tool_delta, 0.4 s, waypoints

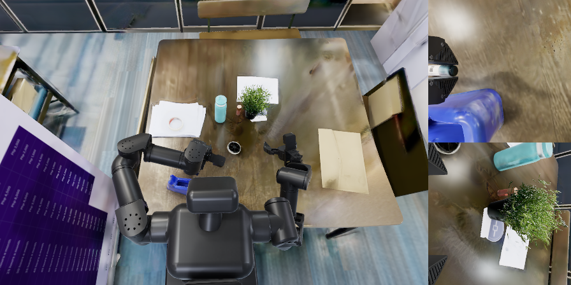R 336 1113 594, -21 59 78, 96 -2 28, 108. L -73 1172 439, -15 99 1, -34 -4 -94, 18. Camera 1255, 1 89 46, 100 -1 0

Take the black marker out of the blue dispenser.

L498475550499482501488
